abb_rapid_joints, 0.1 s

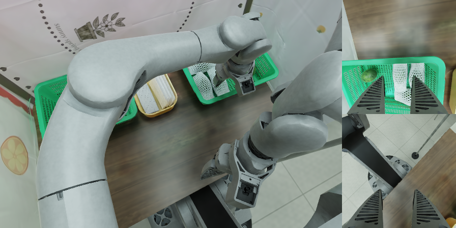R joints 60 -38 -87 -166 94 -63 12, 103 -22 226, -13 21 -97, 73 68 5, 83. L joints -43 -7 106 -84 8 -3 -63, 397 -254 134, 17 -20 -97, 16 97 -17, 71. Camera 134 108 827, 32 -16 -93, -44 -90 0
T_ROB_R: MoveAbsJ [60.1,-37.7,-87.4,-166.5,93.5,-63.2,11.9], vmax, fine, tool0;
T_ROB_R: g_MoveTo 83.1;
T_ROB_L: MoveAbsJ [-42.7,-7.4,106.0,-83.9,8.3,-3.5,-63.0], vmax, fine, tool0;
T_ROB_L: g_MoveTo 71.3;

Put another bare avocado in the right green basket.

T_ROB_R: g_MoveTo 84.6;
T_ROB_L: MoveAbsJ [-42.9,-7.2,106.0,-84.1,8.1,-3.6,-63.1], vmax, fine, tool0;
T_ROB_L: g_MoveTo 71.1;
